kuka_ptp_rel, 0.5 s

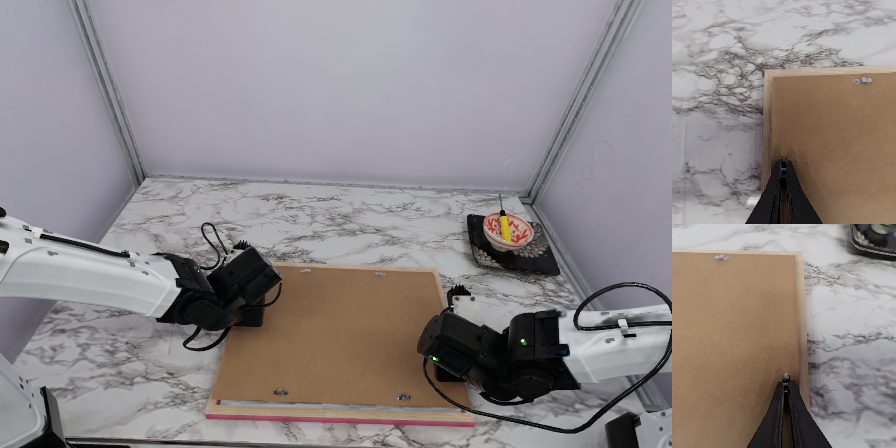R joints 69 80 37 -29 36 61, 189 -196 58, 65 1 -76, 3 -100 1, 7. L joints -52 93 46 -17 -31 -45, 273 180 54, 65 0 -76, -1 -100 -2, 7. Camera -167 24 640, 76 -2 -65, 1 -100 4

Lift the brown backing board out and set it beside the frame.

R: PTP_REL {A1 0.20, A2 0.28, A3 0.18, A4 -0.29, A5 0.35, A6 0.11}
R: GRIP(0.0)
L: PTP_REL {A1 -0.03, A2 0.09, A3 -0.10, A4 -0.02, A5 0.04, A6 0.11}
L: GRIP(0.0)
